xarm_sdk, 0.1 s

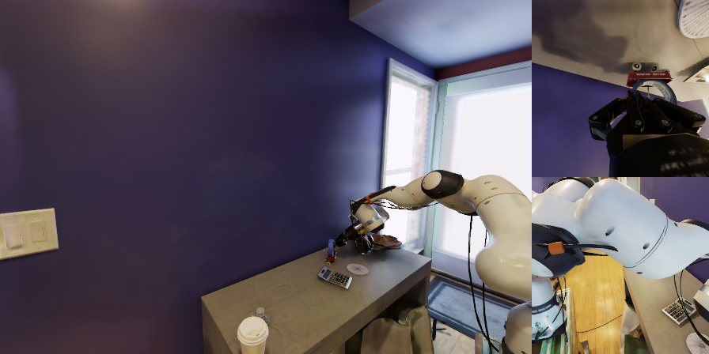R 694 -374 76, 68 31 -66, -40 92 2, 14. Camera 135 740 636, 70 -71 -13, -71 -70 -1
arm.set_servo_cartesian([694.1, -373.9, 75.6, 178.6, 48.3, -157.4])
arm.set_gripper_position(131)

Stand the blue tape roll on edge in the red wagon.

arm.set_servo_cartesian([697.2, -376.6, 66.4, 179.9, 47.7, -156.9])
arm.set_gripper_position(0)
